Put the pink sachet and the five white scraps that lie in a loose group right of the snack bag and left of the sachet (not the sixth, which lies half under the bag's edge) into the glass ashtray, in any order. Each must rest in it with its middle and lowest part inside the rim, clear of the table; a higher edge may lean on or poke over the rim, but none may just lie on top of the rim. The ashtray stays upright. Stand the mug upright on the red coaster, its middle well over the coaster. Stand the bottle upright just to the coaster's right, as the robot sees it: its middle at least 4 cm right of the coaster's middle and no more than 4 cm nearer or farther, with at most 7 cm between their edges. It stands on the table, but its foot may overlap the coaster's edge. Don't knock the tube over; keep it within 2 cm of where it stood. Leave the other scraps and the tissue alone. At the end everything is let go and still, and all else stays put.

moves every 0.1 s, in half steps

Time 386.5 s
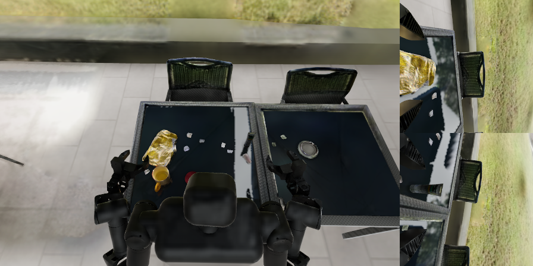C559 R592744372477526594597496525094e585768251 L425751375527530592596499472095e429769249

R498514524485498495494
R495530551473494491494
R486530558473490489489
R481542550469492489491
R474550541471492491489e567472590
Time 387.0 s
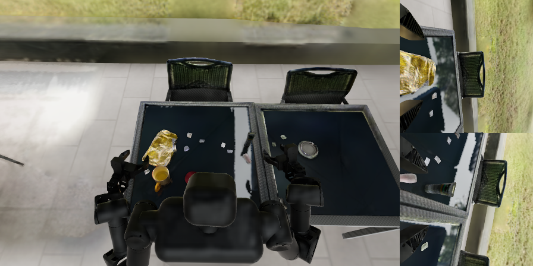C559 R590754383476551583595495530084e604765272 L425751375527530592596499472095e429769249

R471554535473490491492e574452559
R484544522479494494495
R489546515481498494492
R477560512479496492493
R475560511477496492495
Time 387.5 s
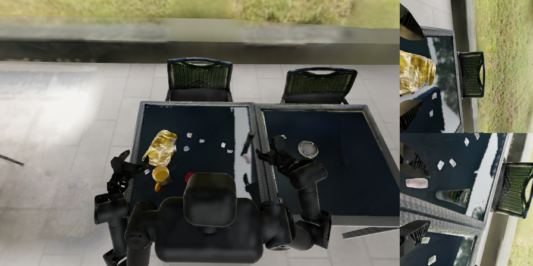C559 R584766388476566572593495535073e616756282 L425751375527530592596499472095e429769249

R475560507477496494492e530464541
R475564507477494492494
R474560505479494492495
R470556505477494494492e511474549
R474558505477496494493e511470551
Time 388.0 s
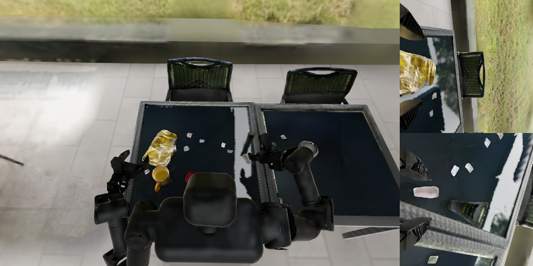C559 R576783389478581554591498541063e620749294 L425751375527530592596499472095e429769249

R480552504479496494495
R486530501487496495500
R486522503492498497493
R486526501490498497494e510474523
R486528501490498497495e515470525
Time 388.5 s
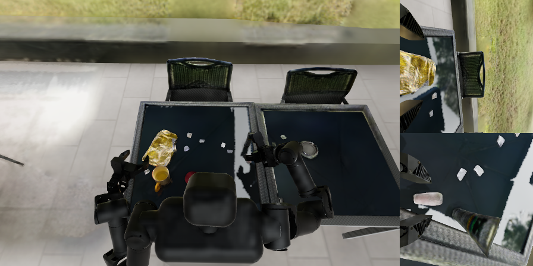C559 R572792389480588544590499543056e621745302 L425751375527530592596499472095e429769249

R496522502491498495500
R490518501492498499500
R492514503e507480513
R494512501496498498500e515472511
R500512498494498497500
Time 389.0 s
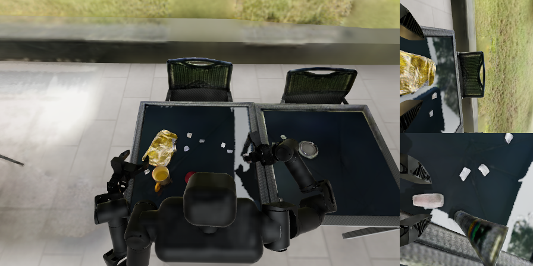C559 R571796389481590539590500544054e622741306 L425751375527530592596499472095e429769249

R494510501
R494512503496500498500e507480513
R496508500e509478511
R504502502
hold
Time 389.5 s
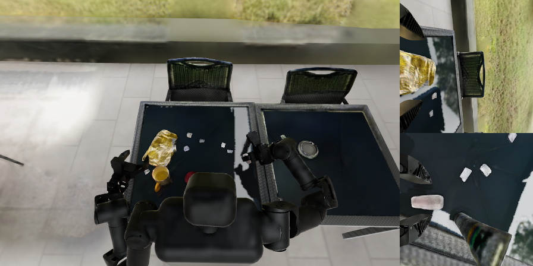C559 R570797390482591536590500544054e623738308 L425751375527530592596499472095e429769249

hold
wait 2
R500504502
R498510504
R498512504
R496512504e513476505
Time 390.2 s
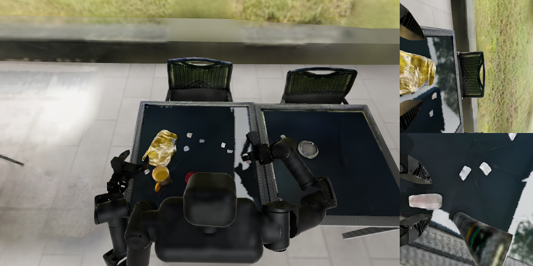C559 R570799391481591537590500544054e622738309 L425751375527530592596499472095e429769249

R498512504e515472505
R504512504
R500512504
R499512506
R499512506e503488506
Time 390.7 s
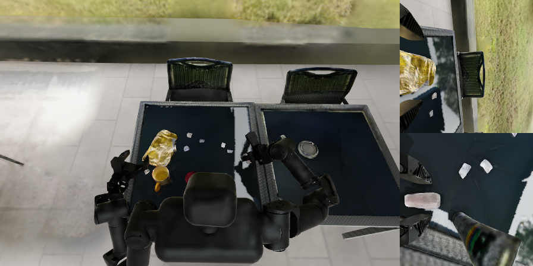C559 R570802392482591536590500544054e624736310 L425751375527530592596499472095e429769249

R499510506e505486506
R503510506
R501512506
R498512504
R498512504
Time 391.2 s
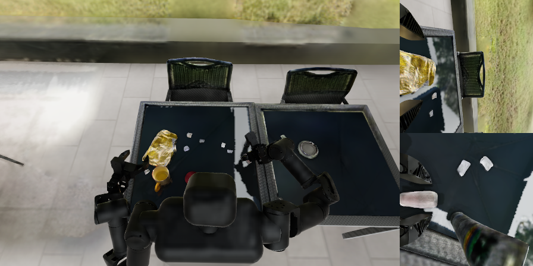C559 R570805393482591537590500544054e624735311 L425751375527530592596499472095e429769249

R496512504
R496512502
R498514500e502492502
R500510500e504490502
R500500500
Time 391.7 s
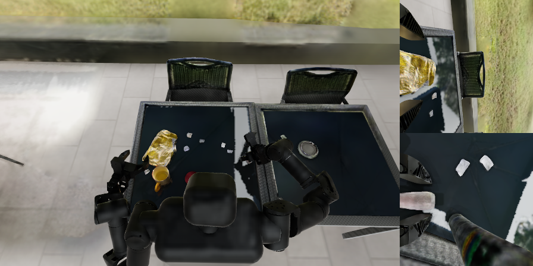C559 R569807394481591537590500544054e624734311 L425751375527530592596499472095e429769249

hold
hold
hold
hold
R500498500
R500498500500500500471
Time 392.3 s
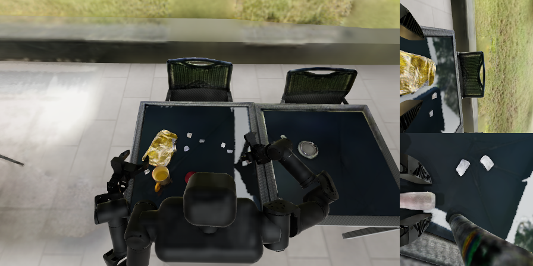C559 R569807394481591536590501544051e624734311 L425751375527530592596499472095e429769249

R500498502500500500471
R502500502500500500478
R504504498500500500491
R506504497500500500494
R504504496500500498494
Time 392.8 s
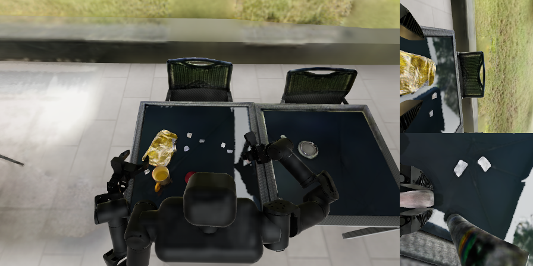C559 R568806395481591537589501545032e624734312 L425751375527530592596499472095e429769249

R504504496500500498494
R502504496498500500504
R502504496
R502504496
R502504496
R502504496
R502504496
R502504496
R502504496
R502490496
R502476496
R505436493
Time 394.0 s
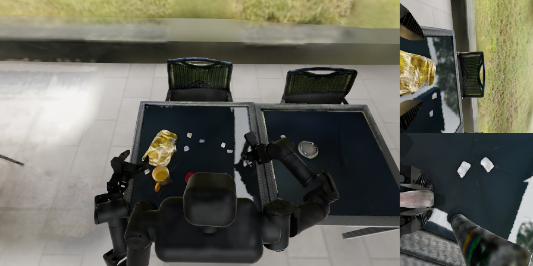C559 R569803392481592535590501544032e624733312 L425751375527530592596499472095e429769249

R509402491
R513390491
R511390487
R513390487
R513392487
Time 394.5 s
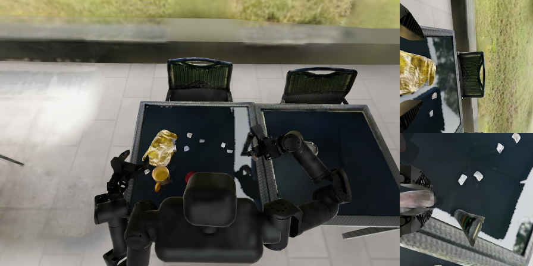C559 R571780388481592535590502544032e629723311 L425751375527530592596499472095e429769249

R508434495e516458494
R502478504e508480497
hold
hold
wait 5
R507502505500502500500e502500498
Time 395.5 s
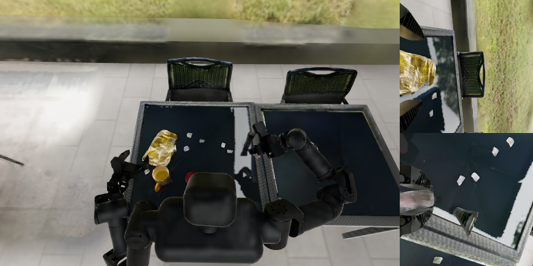C559 R573772387481591536590501544032e631717310 L425751375527530592596499472095e429769249

R527510523500510502500e502500498
R555520545498520504500e502498498
R586530558498528504500e502498500
R613536567498534504500e500498500
R639542566496540504500e500496502
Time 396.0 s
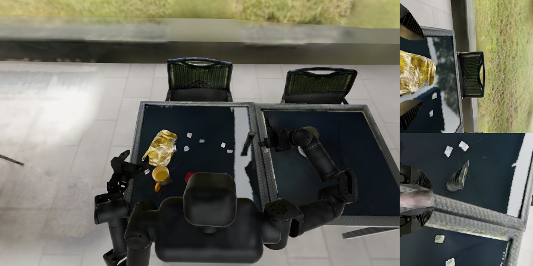C559 R593778401486591540597504524032e631717310 L425751375527530592596499472095e429769249

R663546560498542502500e500496502
R682546546500542500500e502496500
R690546525498540498500e500496500
R689544505498538496500e500496502
R676538488498534496500e500496500
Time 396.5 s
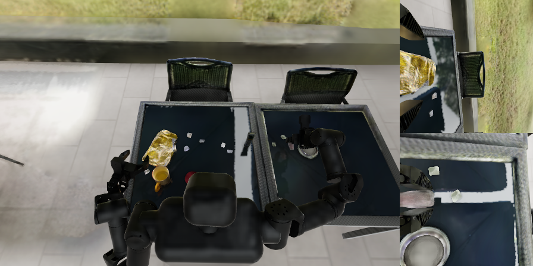C559 R639789409502591542599503489032e631716310 L425751375527530592596499472095e429769249

R658532472498530496500e502496500
R633524466498524496500e502498498
R599518468498518496500e500498500
R556510478498512498500e500498500
R521504490e500500500
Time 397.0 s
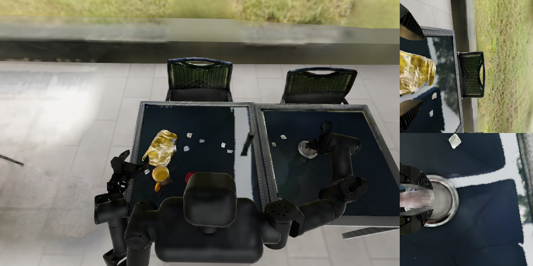C559 R665794403511591539596499473032e631715310 L425751375527530592596499472095e429769249

R504502498
hold
hold
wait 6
R506520521
R512540543
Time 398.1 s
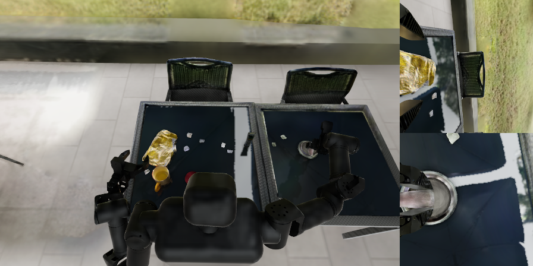C559 R667797405511591539596500473032e629716313 L425751375527530592596499472095e429769249

R504536542
R506526521
R509524507
R504516502500500500514
R502504502500500500511
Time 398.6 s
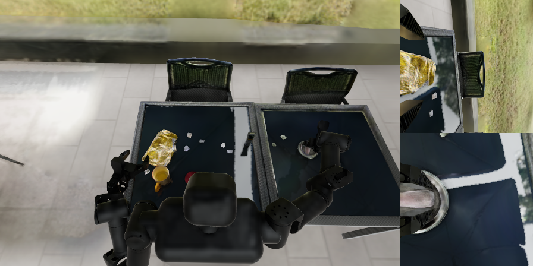C559 R667804410511592539596500473037e623719322 L425751375527530592596499472095e429769249

R504500500500500500508
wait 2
R502496502
R500498502
R499462492
R496424484
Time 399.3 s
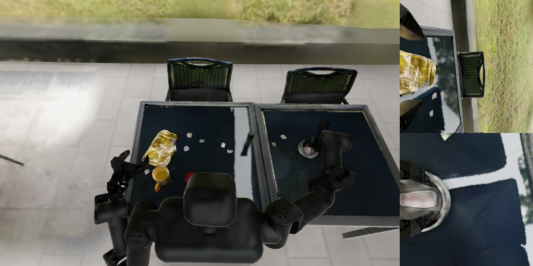C559 R667799408511592538596500473041e625718320 L425751375527530592596499472095e429769249

R501442492
R496480504
R494500501
hold
hold
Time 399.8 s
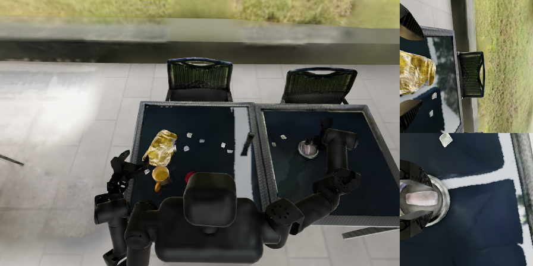C559 R667794408511591539596500473041e628715317 L425751375527530592596499472095e429769249

hold
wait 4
R471500491498490498500
R444498482496478496500
R431498479493472495500
R430498479493474495500
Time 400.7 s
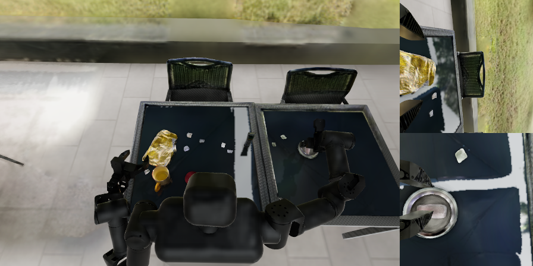C559 R656793404508593537599497487041e631715311 L425751375527530592596499472095e429769249

R428498479496474496500
R429498477496474496500
R431500477494474497500
R429500477494474497500
R431500477493474495500
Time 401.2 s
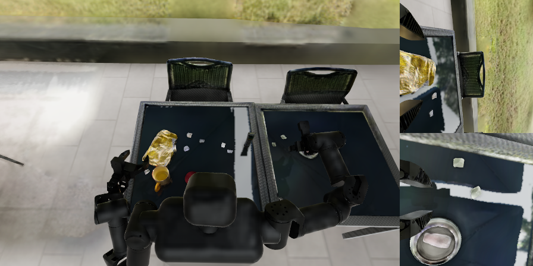C559 R638793399502594534599494510041e634713305 L425751375527530592596499472095e429769249

R431500475493474495500
R429498477494474497500
R431498477494474497500
R431498479494474497500
R431496479496474496500
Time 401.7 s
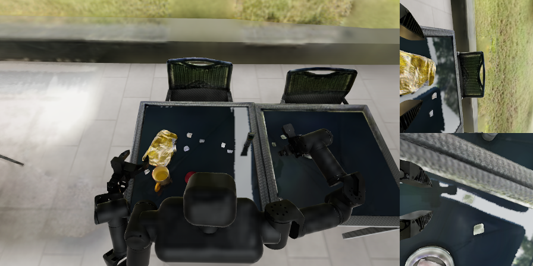C559 R620792392499596528594492533041e634713305 L425751375527530592596499472095e429769249

R430496479496472496500
R428496479494472497500
R428496481494474497500e494490519
R428496481496474496500e494488521
R430496483495474494500
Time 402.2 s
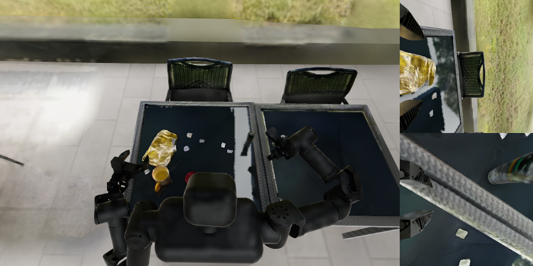C559 R603792386496597522583491555041e633712308 L425751375527530592596499472095e429769249

R426498483493472495500
R430498487496474496500
R431498491496474496500
R429498495494472497500e476486545
R434498499494474497500e476478545
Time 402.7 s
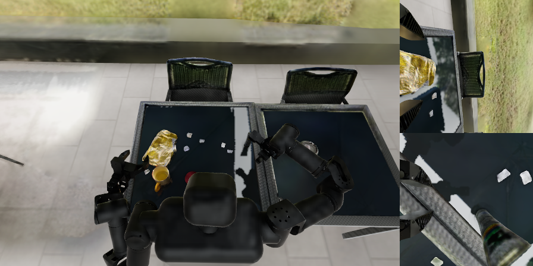C559 R584792383495599515567492574041e628712318 L425751375527530592596499472095e429769249

R441500508495474494500
R433502511495472494500
R439502508496474496500
R443502516494474497500e463468548
R440504524493472495500e452458557
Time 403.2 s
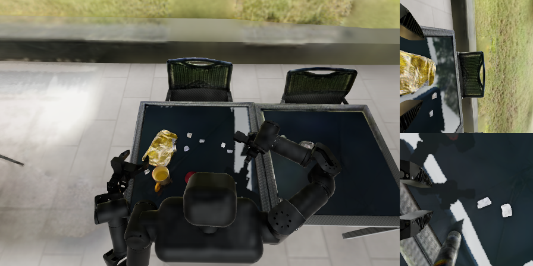C559 R568793386495600509547495588041e619707330 L425751375527530592596499472095e429769249

R449502527495476494500
R453506531495478494500
R450508537495476494500
R451506535496476496500
R478502522498488496500
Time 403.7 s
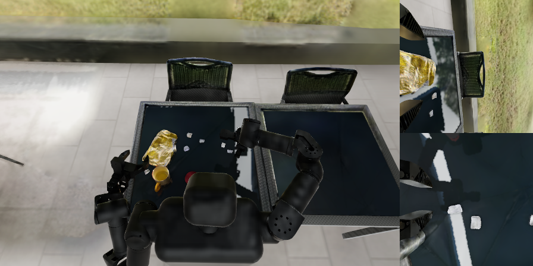C559 R555794393497600503528498596041e606701341 L425751375527530592596499472095e429769249

R484502522498492496500e468478519
R478504524498488498500e464478522
R481502526500488496500
R488502521500492496500
R486502518498492498500
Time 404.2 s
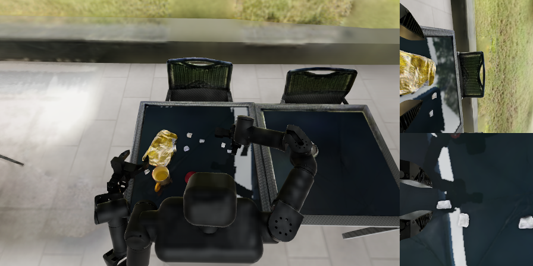C559 R550795398499600501519499598041e599698345 L425751375527530592596499472095e429769249

R489500515
R491500513500496498500
R491500511500494498500
R493500511
R493500511500496500500
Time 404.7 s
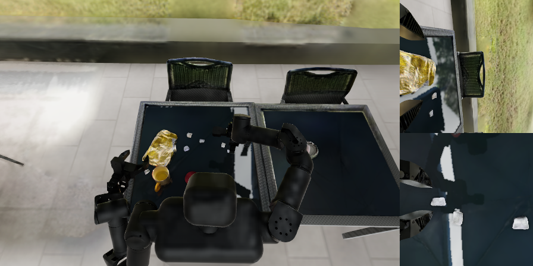C559 R547796400499600500515500599041e595698347 L425751375527530592596499472095e429769249

R495500509
R499500506
R500498504
hold
hold
R500528502
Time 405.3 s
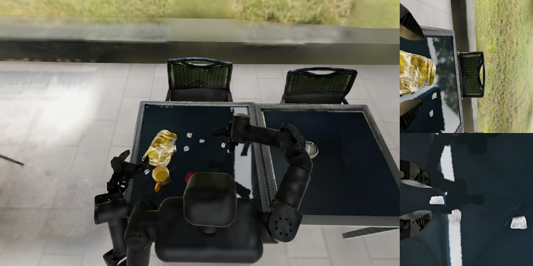C559 R547796402499600500514500599041e594699348 L425751375527530592596499472095e429769249

R498558504
R502560496
R502542496
R500528500
R500516500500500498469
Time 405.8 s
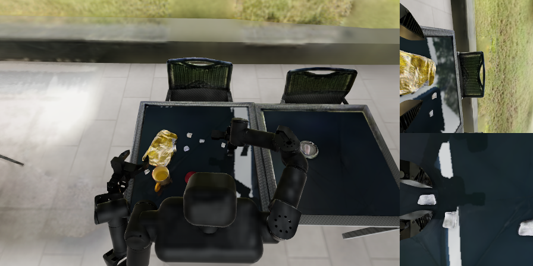C559 R546807402499600500514500599038e592704348 L425751375527530592596499472095e429769249

R502506500500502498469
R500502500500500500477
R500500500500500500491
R500498498500500500494
R502500498500500500494
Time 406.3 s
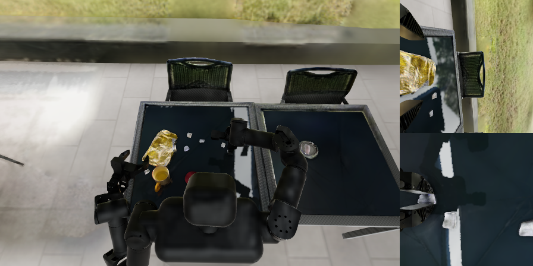C559 R546807402500600500514500599018e592704349 L425751375527530592596499472095e429769249

R500500500500500500494
R500486500500502500504
R502472500
R498434502501500508500
R498406502504500516500
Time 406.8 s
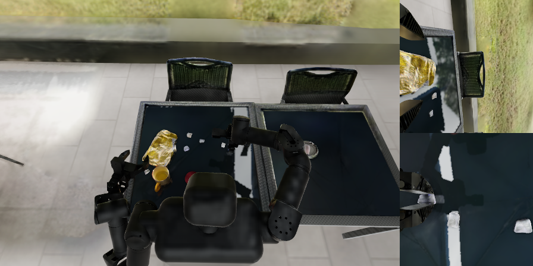C559 R547798401497600500515501599018e595700347 L425751375527530592596499472095e429769249

R499390506506500519500
R496390502504498520500
R496390504504498520500
R496392504504500520500
R496392502504500520500
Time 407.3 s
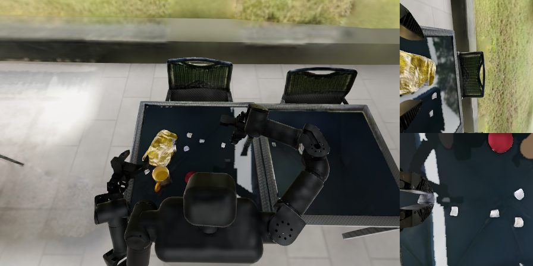C559 R546771401479598502514501599018e607688339 L425751375527530592596499472095e429769249

R496390502504500520500
R498390504506500519500
R498390504506500517500
R498434502503500510500
R498478504
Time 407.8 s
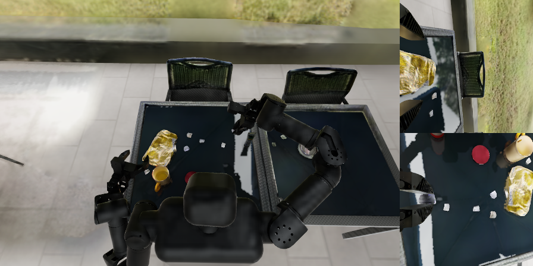C559 R546748402466594505514500599018e614682332 L425751375527530592596499472095e429769249

hold
hold
R504502504500504502500e502502498
R520506516501514506500e508506495
R544512536501526508500e515510488
R570518553503538510500e520516484
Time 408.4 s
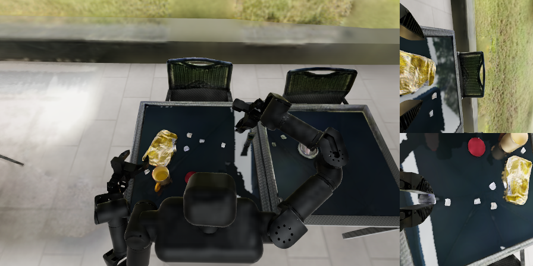C559 R551749407463592511527499596018e616683330 L425751375527530592596499472095e429769249

R595524563503550514500e528520479
R623530564503560514500e531522473
R651538561503566512500e535524468
R674544549503572510500e535526466
R696552532501576506500e534526462
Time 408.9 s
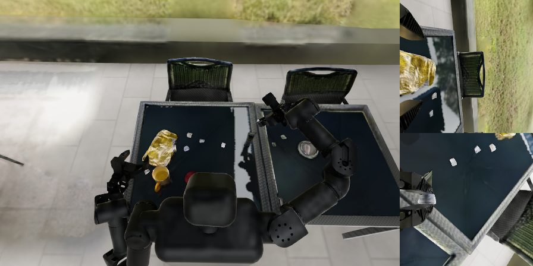C559 R588758422467587537576501565018e624689323 L425751375527530592596499472095e429769249

R708556511498576504500e532526461
R714558486496576502500e530526459
R713560460492576499500e528524459
R699558441492570497500e524522461
R678552428492562497500e522520462
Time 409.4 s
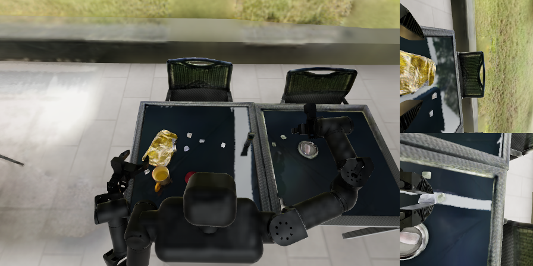C559 R641772415496589546600502504018e631695313 L425751375527530592596499472095e429769249

R655546422490554497500e519516466
R621536427490544499500e513512473
R586526441494532499500e510510479
R552516460496520498500e507506485
R520508484498508500500e502502496
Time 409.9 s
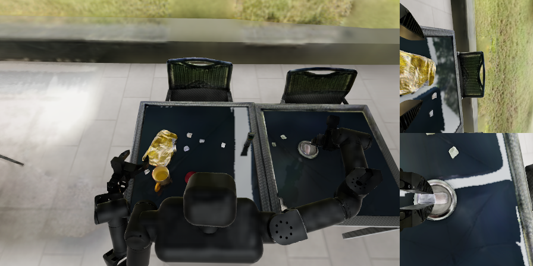C559 R665779401511591540596500473018e634698307 L425751375527530592596499472095e429769249

R502502498
hold
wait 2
R495526515
R493552527
R492560519
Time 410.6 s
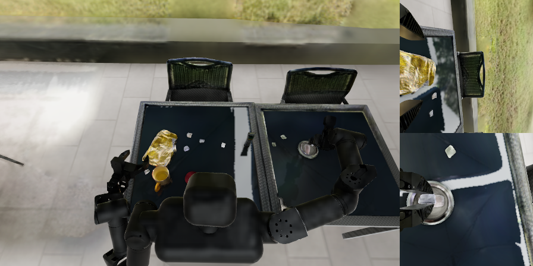C559 R664785405510591540596501473018e632699311 L425751375527530592596499472095e429769249

R496562517
R496566522
R494560519
R501546506
R502540500
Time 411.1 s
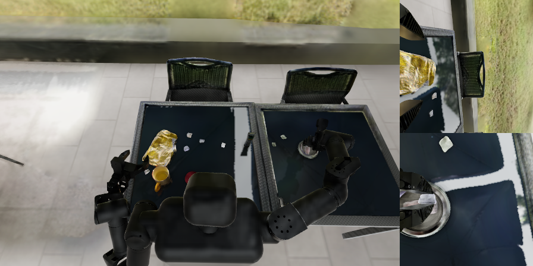C559 R662798410511591540596501473018e628705319 L425751375527530592596499472095e429769249

R502524498498500498514
R500510496498500500511
R502502498500500500508
hold
hold
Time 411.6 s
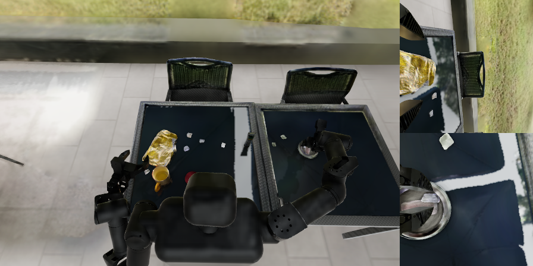C559 R662800410511591539596500473027e628705319 L425751375527530592596499472095e429769249

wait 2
R499456492
R497412486
R493384493504500502508
R487386489504498502508
R488388485504498500511
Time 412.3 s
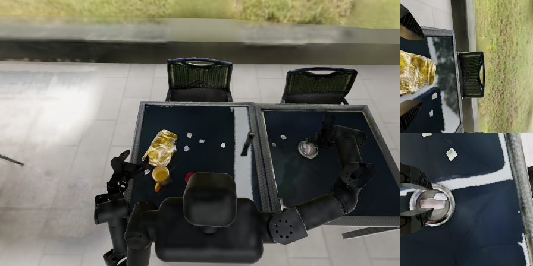C559 R662779404511592538596499473034e632697311 L425751375527530592596499472095e429769249

R490388485502500500507
R489386487502500502509
R489384487504500502506
R493430495
R496474504
